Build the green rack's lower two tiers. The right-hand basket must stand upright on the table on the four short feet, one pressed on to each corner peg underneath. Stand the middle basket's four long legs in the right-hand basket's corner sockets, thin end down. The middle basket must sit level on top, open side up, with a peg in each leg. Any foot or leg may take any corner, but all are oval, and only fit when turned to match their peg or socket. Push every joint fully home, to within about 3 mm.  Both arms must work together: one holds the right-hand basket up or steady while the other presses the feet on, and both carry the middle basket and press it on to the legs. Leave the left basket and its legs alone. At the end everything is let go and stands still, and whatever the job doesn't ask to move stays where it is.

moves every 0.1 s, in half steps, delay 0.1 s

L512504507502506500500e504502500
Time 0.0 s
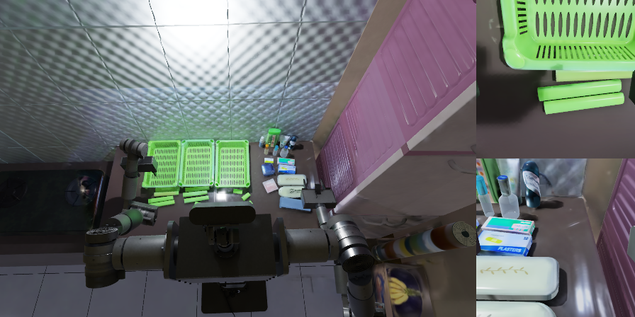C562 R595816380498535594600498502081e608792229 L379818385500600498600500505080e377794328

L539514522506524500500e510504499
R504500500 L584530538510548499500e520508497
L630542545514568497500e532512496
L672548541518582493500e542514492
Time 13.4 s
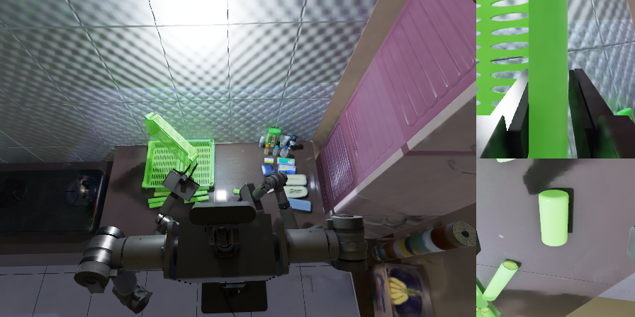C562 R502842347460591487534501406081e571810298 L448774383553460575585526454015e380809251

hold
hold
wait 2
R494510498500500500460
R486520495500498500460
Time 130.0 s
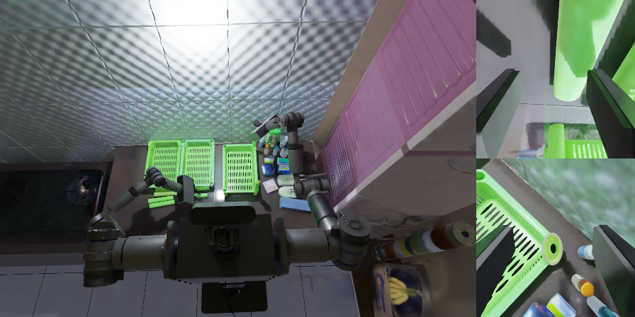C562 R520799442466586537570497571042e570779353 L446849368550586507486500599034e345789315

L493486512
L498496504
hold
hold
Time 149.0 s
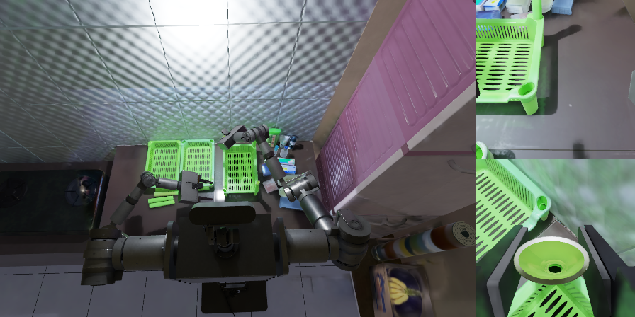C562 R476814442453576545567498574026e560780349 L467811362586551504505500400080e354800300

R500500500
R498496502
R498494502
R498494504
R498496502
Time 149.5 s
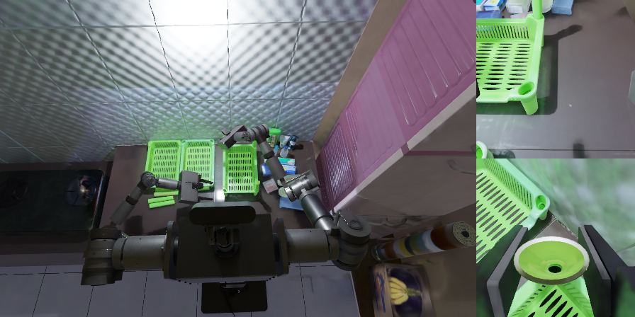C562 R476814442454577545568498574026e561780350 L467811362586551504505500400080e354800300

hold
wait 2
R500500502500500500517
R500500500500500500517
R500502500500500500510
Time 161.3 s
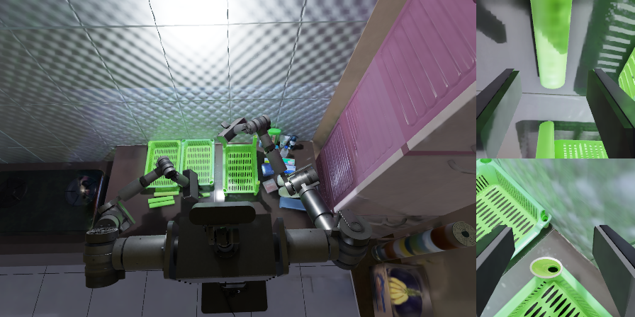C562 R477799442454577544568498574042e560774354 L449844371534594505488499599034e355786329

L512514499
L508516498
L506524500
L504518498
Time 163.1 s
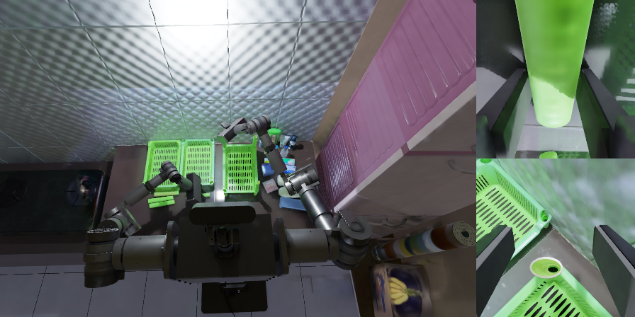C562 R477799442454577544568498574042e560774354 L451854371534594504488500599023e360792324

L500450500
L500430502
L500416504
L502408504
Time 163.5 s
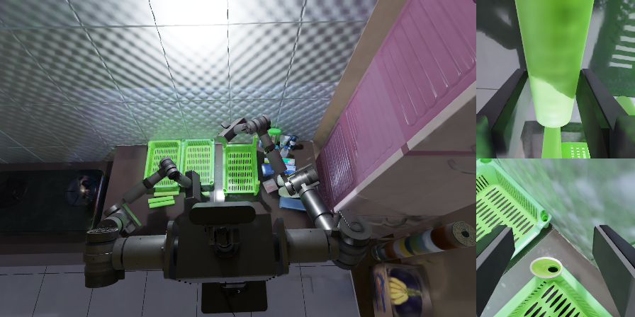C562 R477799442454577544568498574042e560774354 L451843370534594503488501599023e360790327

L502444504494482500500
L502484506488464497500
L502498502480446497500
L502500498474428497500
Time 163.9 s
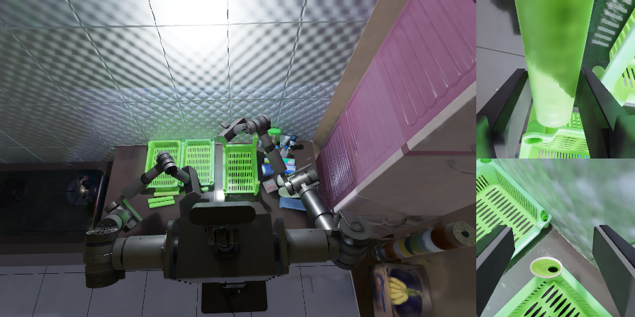C562 R477799442454577544568498574042e560774354 L451833371534594504468507595023e362788330

L506500498474424495500
L506500496472424495500
L504500496472424495500
L506500496472424495500
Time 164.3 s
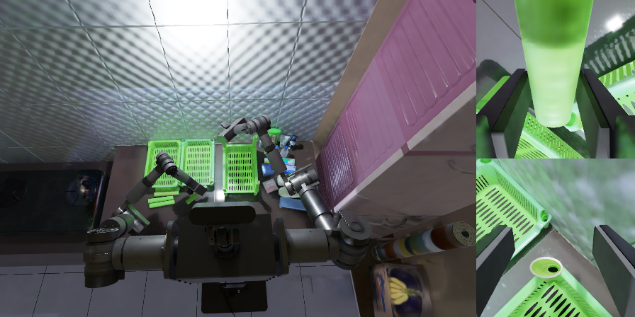C562 R477799442454577544568498574042e560774354 L451833371533594505422525557023e368794325

L506500496472424495500
L506500498472424495500e523512487
L506500498472424495500e514508493
L500500500472426497500
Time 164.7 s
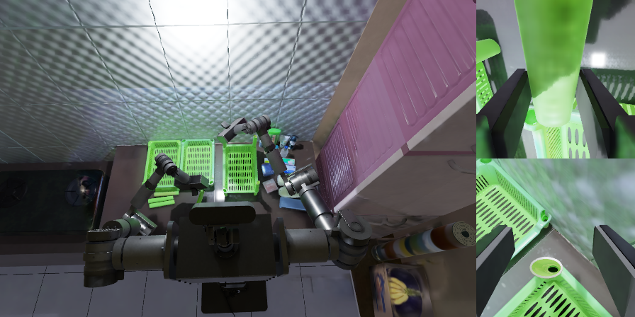C562 R477799442454577544568498574042e560774354 L451833371534594505406534496023e376799320

L502498498478442497500
L506498496484458497500
L504500498492478498500e488496505
Le475490511
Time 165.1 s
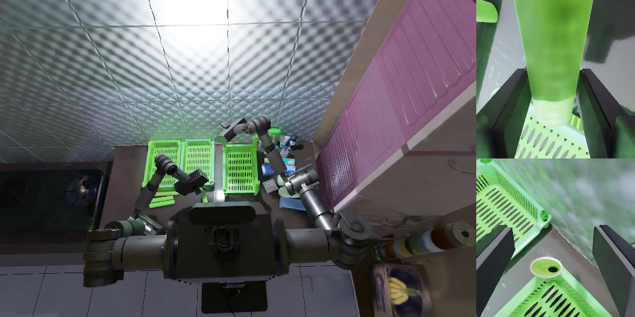C562 R477799442454577544568498574042e560774354 L452833370534594504417532455023e380801318

L494502502
hold
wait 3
L514500497498492492500e501506490
L552494495495474474500e506520462
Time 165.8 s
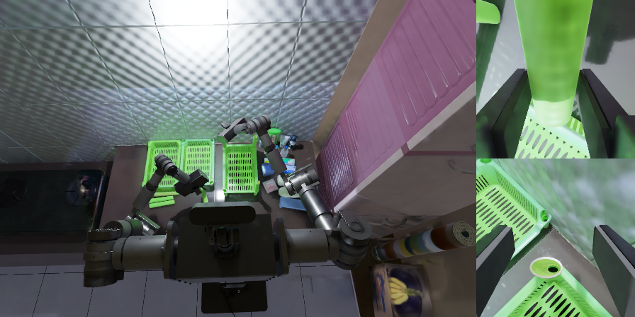C562 R477799442454577544568498574042e560774354 L452833371535594505418533453023e378801317

L589480490488452451500e513534431
L599466491479438439500e519540407
L584456496475436437500e521538399
L556456499475444445500e517528407
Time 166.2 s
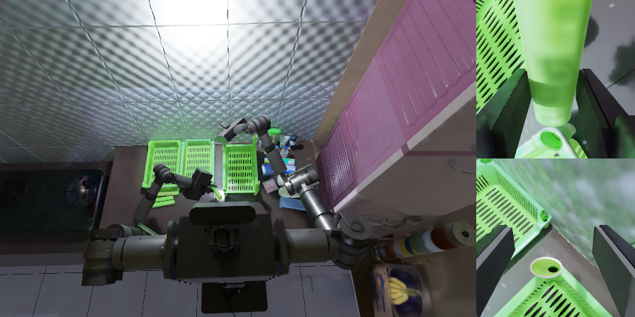C562 R477799442454577544568498574042e560774354 L470826371563576515458550424023e381807305

L528472501482464465500e511516440
L508494496493488488500e505506474
L500500496
hold
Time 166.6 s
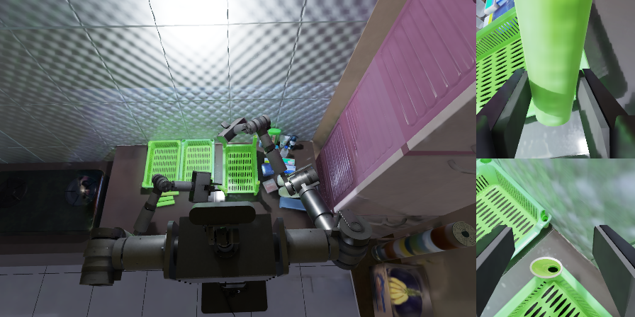C562 R477799442454577544568498574042e560774354 L476822371574563523487547413023e383810293

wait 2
L510498497494494494500e507504486
L530494492483476477500e522510451
L547488488468456458500e539516410
L545486486457444448500e550512384
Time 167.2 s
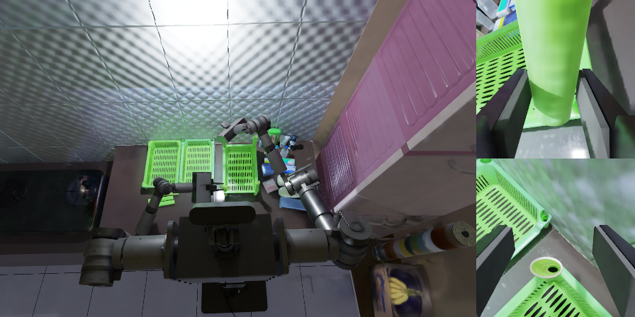C562 R477799442454577544568498574042e560774354 L480819371578555528505540408023e386811287

L533486488455442446500e552504378
L517494487460452454500e546496390
L504498490473470471500e532494429
L500502492489488487500e514496469
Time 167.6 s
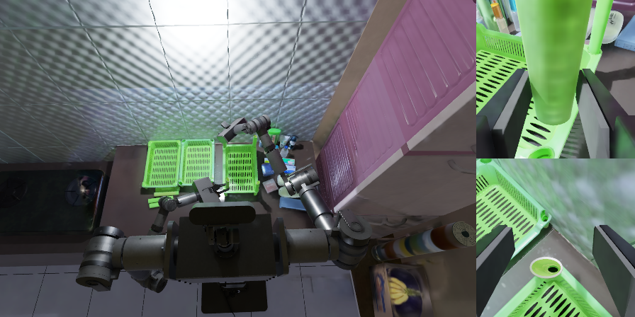C562 R477799442454577544568498574042e560774354 L486816370581537545548503412023e395812266

L500502496
hold
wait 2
R496498492e498500500
R490488469496500500500e496502498
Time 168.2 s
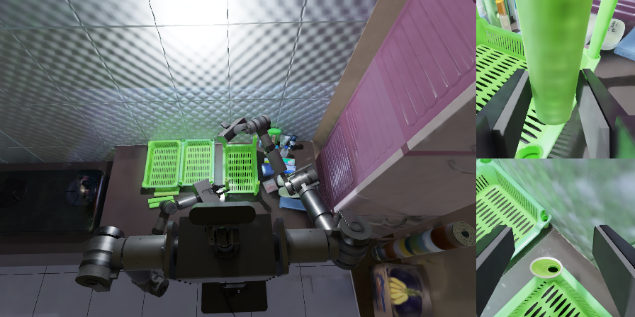C562 R477798442454577544568498574042e559774354 L486817369580536547551498414023e396812262

R485478441492502500500e494502496
R480468417490504499500e492504494
R479464393490506498500e490506492
R484464373490508496500e489508489
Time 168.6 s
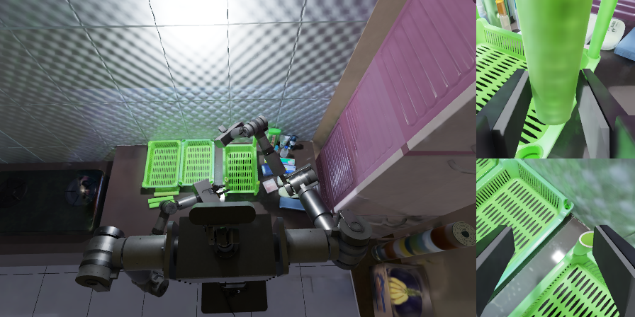C562 R474793428456580540570502571042e558775354 L486817369580536547551498414023e396812262

R495468360490508494500e487510487
R507472354492510494500e487510487
R519478355494514492500e489510487
R531484361496514492500e487508487
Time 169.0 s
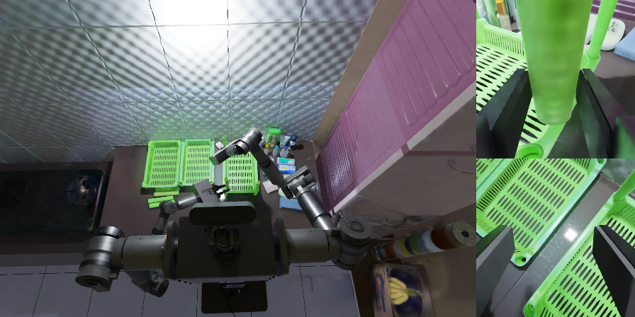C562 R475786397464585538577504564042e556777351 L486817369580536547551498414023e396812262

R536486372498514494500e489508487
R543496392500514494500e491508490
R540498414502510494500e492506492
R533500438502508496500e492504494
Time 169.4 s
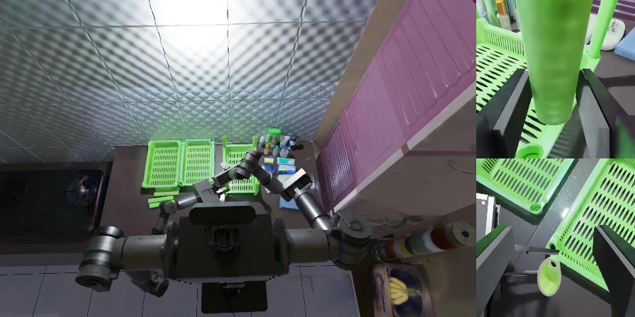C562 R484785372473588540584501554042e554778349 L486817369580536547551498414023e396812262

R518498465502506498500e496502496
R505500488e498500498
hold
hold
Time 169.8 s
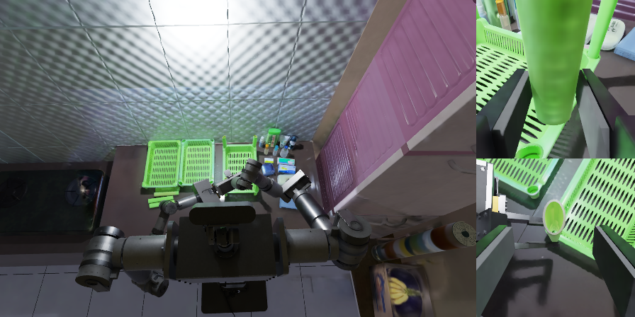C562 R487785365476588542586499551042e553779348 L486817369580536547551498414023e396812262

hold
hold
R500512502500500500491 L500500500500500502478
R498522504498500500491 L500500500500500500478
R498528504 L500500500500500498479e478502509
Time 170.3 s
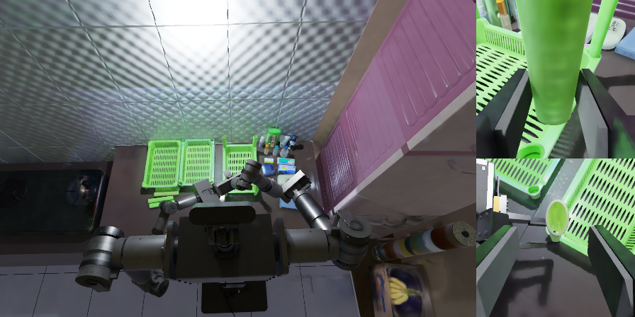C562 R487786365476588542586499551036e553779348 L485816370580536547551499414022e396812262

R500518504 L500502498500500502479e473502513
R500518506 L500502498500502502479
R496522510
R495526512
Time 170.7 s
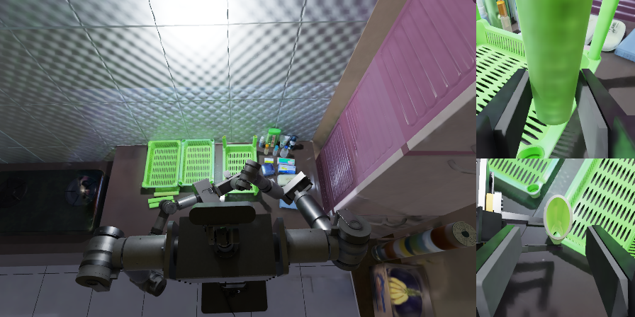C562 R486790366475588541586500551035e556782346 L485816370580536547551498414022e394812263

R496520508
R498520506
R496522510 Le482500509
R498518508 Le480500509
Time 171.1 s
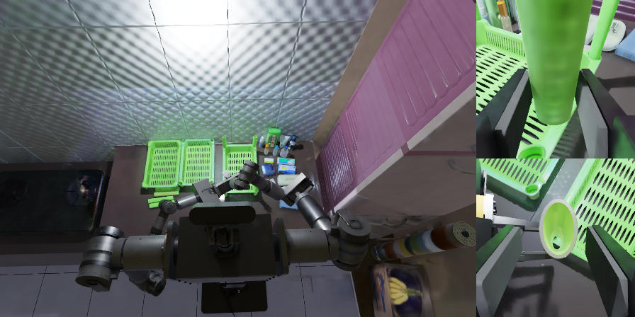C562 R484794368475588541586500551035e558783345 L485816370580536547551498414022e393812264

R500512504
R498510504
R500506502500500500466
R502502500500500500466
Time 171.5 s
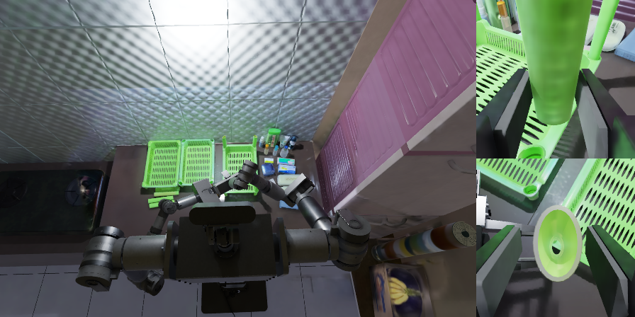C562 R484797370476588541586500551027e559785345 L485816370580536547551498414022e391812265

R500502500500500500483
R500502500500500500483
R500500500500500500483
L500500500500500500517
L500500500500500500517
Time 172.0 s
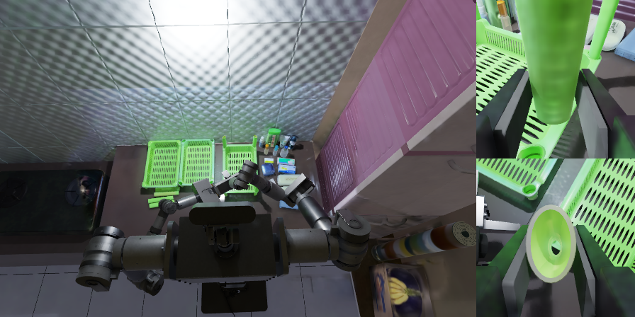C562 R484797370476588541586500551018e559785345 L485816370580536547551498414025e391812265

L500500500500500500509
hold
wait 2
R502494502 L492494496
R506488502 L486488493
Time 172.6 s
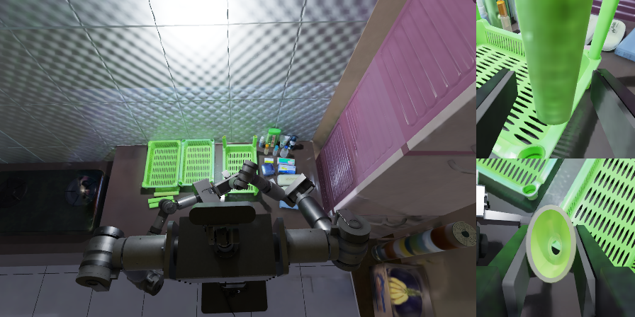C562 R484797370476588541586500551018e559784345 L485816370580536547551498414039e390812265

R508474504 L469472482
R508462506 L453458472
R504474506 L469476482
R500490504 L492496496
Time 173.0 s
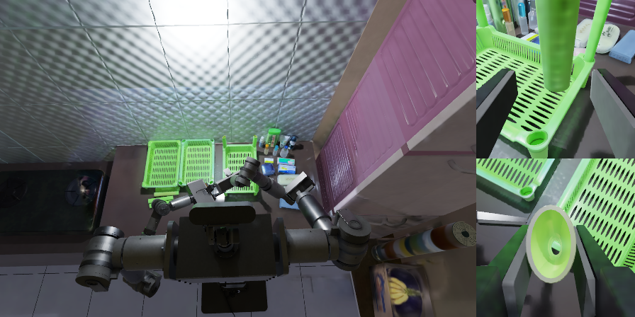C562 R486793371476588541586500551018e558783347 L479809366581535547551499414039e387812263

hold
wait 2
L480550493480496499500e495498490
L441638477442488497500e483494475
L429648472436486497500e481492475
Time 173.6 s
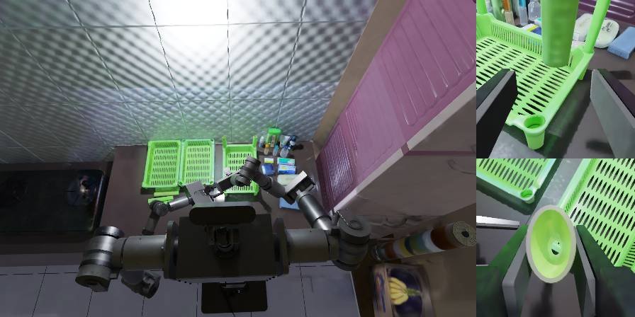C562 R486792371476588541586500551018e558782347 L475817365580540544553487416039e385812261

L461572486470492500500e489496487
L488516499
hold
hold
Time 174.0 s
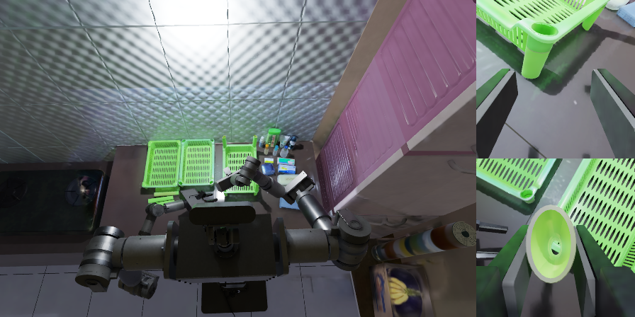C562 R486792371476588541586500551018e558782347 L468832362578549538557469424039e383811258

hold
R496506500500496500490e500508492
R488520501500486500490e505524476
R482538501498476502490e508542456
R482552501498472502490e511554440
R486558501500474502490e511554434
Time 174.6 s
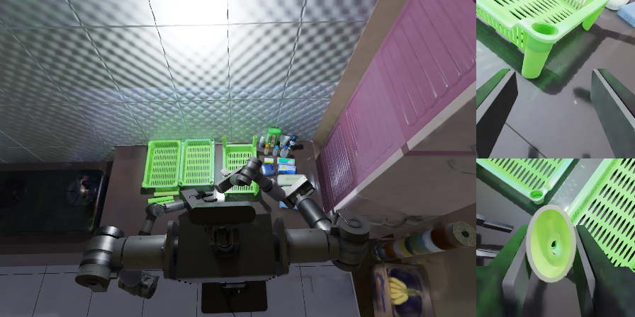C562 R482796371470587538577499563018e559787341 L468832362578549538557469424039e383811258

R490552499500478500490e511544440
R498538498498486500490e506528460
R500518496e503512482
R502506498
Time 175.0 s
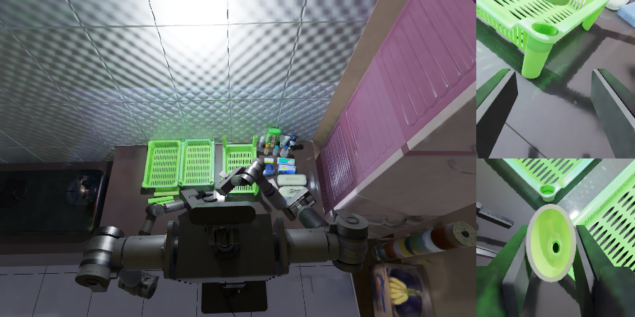C562 R480804372464587534567500574018e560795332 L468832362578549538557469424039e383811258

hold
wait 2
R500504500
R500506500
R500506498
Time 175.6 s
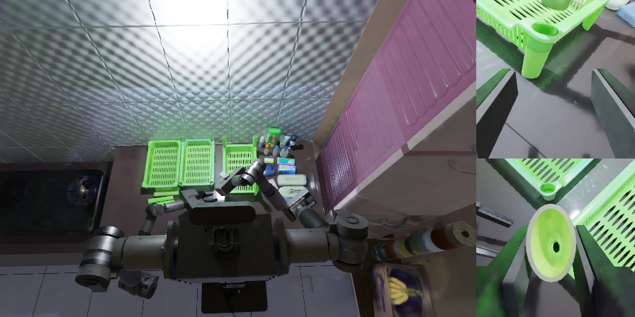C562 R480805372464587533568500574018e561796331 L468832362578549538557469424039e383811258

R500506498
R500508500502500500490e517498513
R500508500e521498517
R502506502
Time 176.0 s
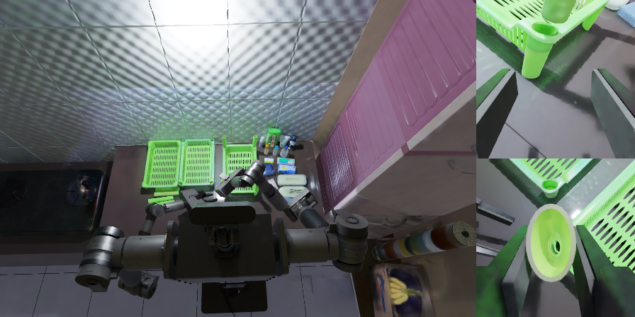C562 R480807371464587533568500574018e562796331 L468832362578549538557469424039e383811258

R502504502
R500506502
R500506500
R500506500e513498511
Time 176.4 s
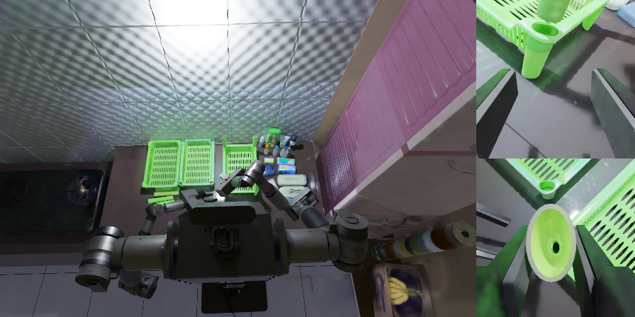C562 R480807372464587534568499574018e564796332 L468832362578549538557469424039e383811258

R500506500502502502490e515498513
R504506502
R502506500
R500506500
